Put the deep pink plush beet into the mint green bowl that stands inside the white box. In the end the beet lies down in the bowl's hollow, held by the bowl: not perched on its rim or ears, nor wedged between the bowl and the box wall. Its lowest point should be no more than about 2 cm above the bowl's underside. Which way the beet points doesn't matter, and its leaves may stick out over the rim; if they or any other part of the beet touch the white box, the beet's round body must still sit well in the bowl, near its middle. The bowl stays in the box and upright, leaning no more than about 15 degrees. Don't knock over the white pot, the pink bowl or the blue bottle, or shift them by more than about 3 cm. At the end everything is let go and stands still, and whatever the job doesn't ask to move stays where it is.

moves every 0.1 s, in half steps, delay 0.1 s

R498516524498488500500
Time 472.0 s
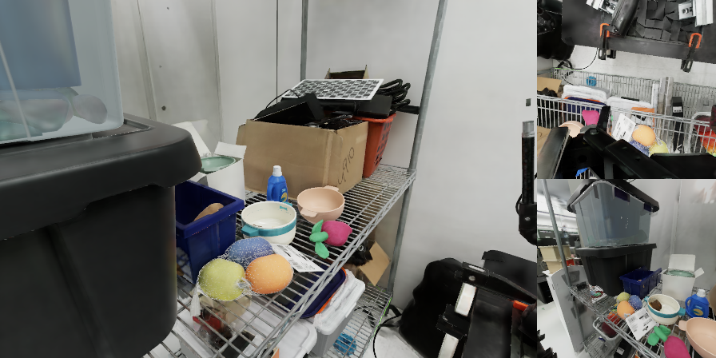C521 R543477296521597514446523419085e637405233

R498534546494478500500
R495550570492466502500
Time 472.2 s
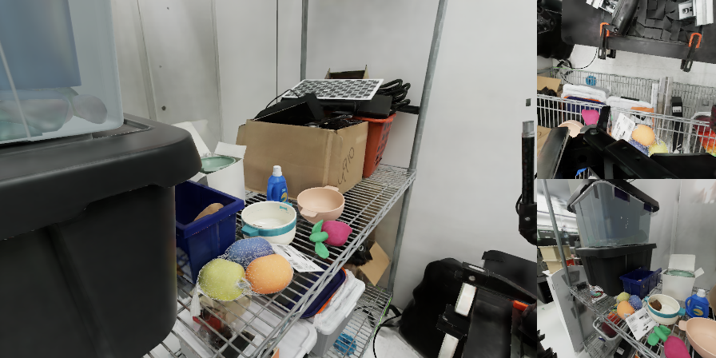C521 R543478298520597514449523417085e636404234

R497558586490460500500
R499558584492462500500
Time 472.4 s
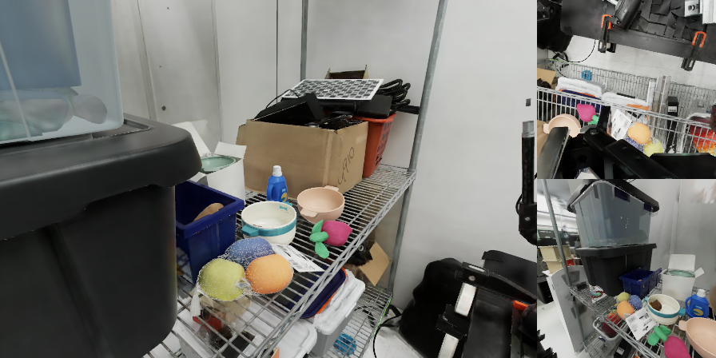C521 R543482303518597514456520413085e635404236

R497558582492460500500
R497556580492458500500
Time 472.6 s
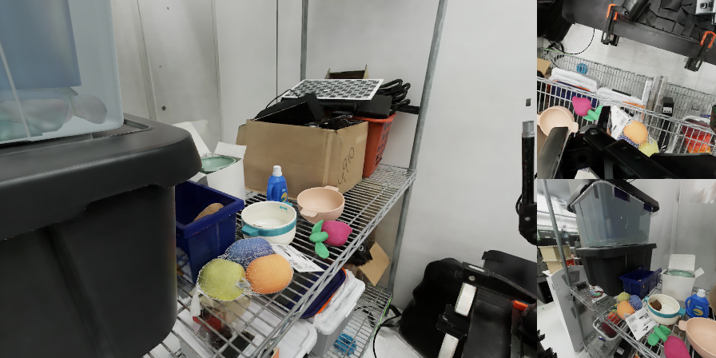C521 R542486309517598513464518409085e633403239

R497552576494460502500
R497554578494458502500
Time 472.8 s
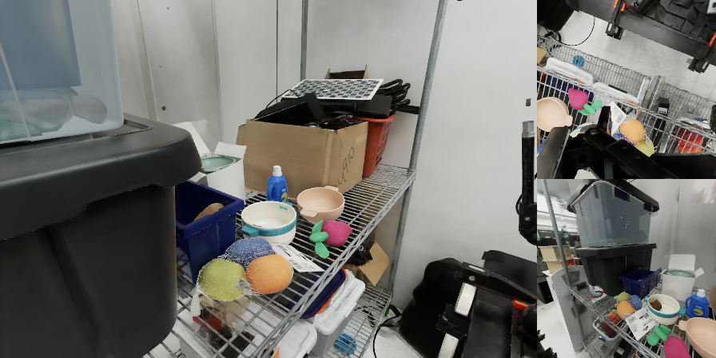C521 R542491314515598512473516405085e631402242

R497556580494458502500
R497554578494460500500
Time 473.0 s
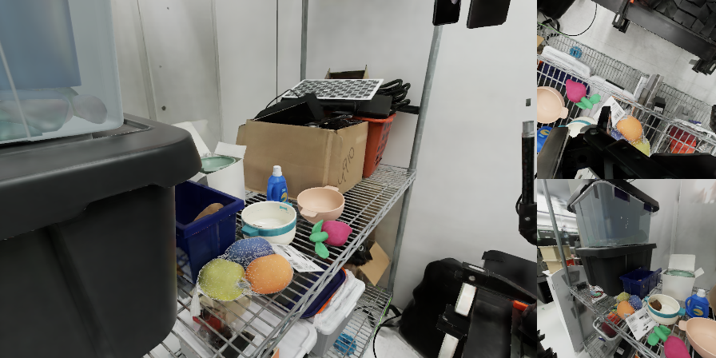C521 R542495320513598512482514403085e629402244

R499556580496458500500
R497558582496458500500
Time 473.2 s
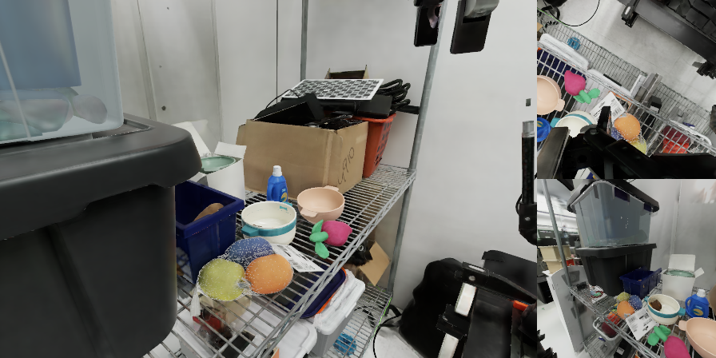C521 R542499325511599512491513401085e627401248

R497556578496460502500
R499558580496458502500
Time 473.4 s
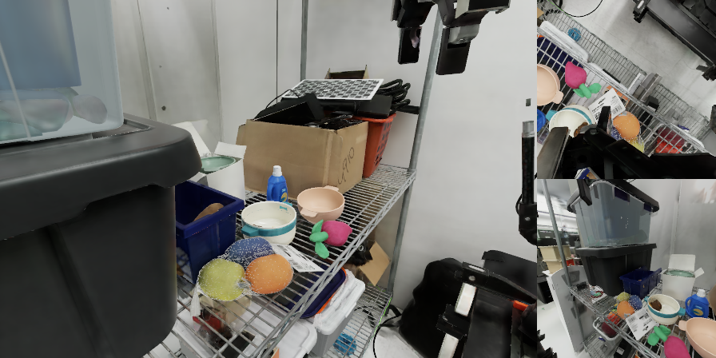C521 R541502329510599512498512401085e625401250

R499560582496458502500
R499556580496460500500
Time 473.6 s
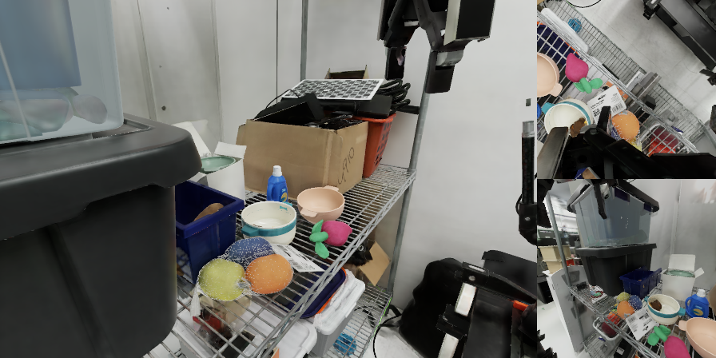C521 R541507334508599511508511401085e622401253

R497560580498458500500
R493560582498458502500
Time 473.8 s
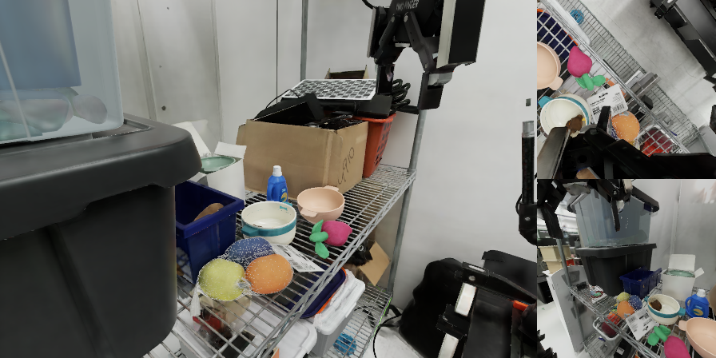C521 R542512340506599511519509402085e619401258

R491556580498460502500
R493560582496460502500
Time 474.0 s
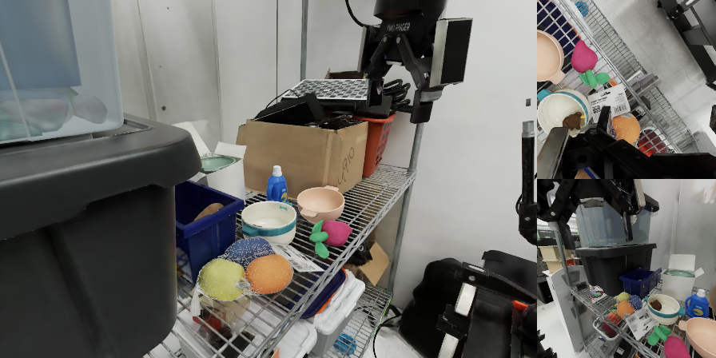C521 R541517345505599511529509405085e615402261

R491562582496458502500
R489560578496460504500
